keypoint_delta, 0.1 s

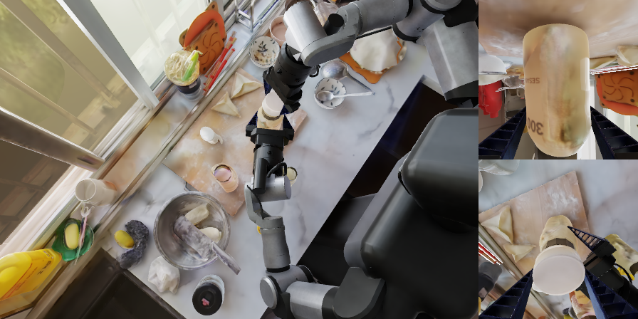R 108 829 352, -9 99 -7, 56 -1 -83, 72. L 104 921 348, 9 41 91, -100 0 10, 86. Camera 1039, 0 98 21, 100 0 0

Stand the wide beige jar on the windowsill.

R505507498501500496495501507 L500500500541499496459500504
